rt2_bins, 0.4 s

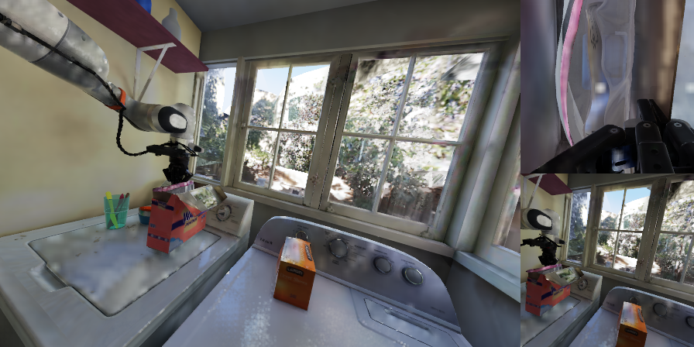R 707 78 235, 1 0 -100, -22 97 0, 4. Camera 263 -471 418, 92 37 -8, 38 -91 17

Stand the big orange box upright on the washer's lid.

0 130 135 107 128 128 128 255
